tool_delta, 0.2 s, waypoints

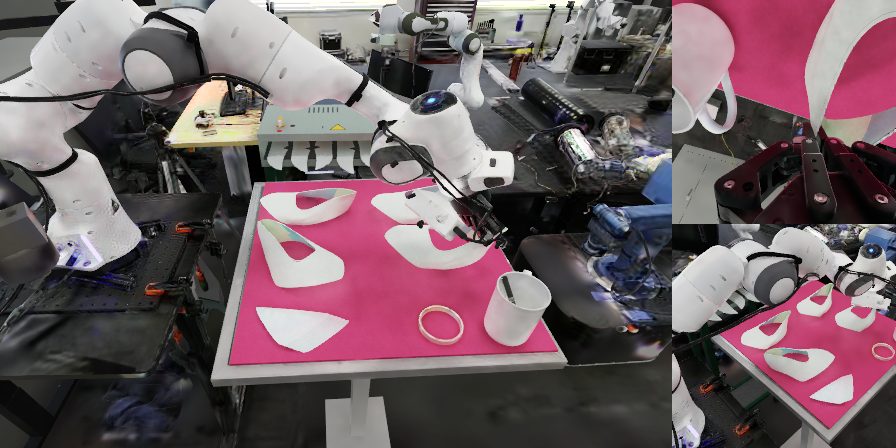R 313 512 582, 48 88 5, -36 14 92, 6. Camera 632, 0 63 78, 100 0 0

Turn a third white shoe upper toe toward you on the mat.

R513486531501499497494
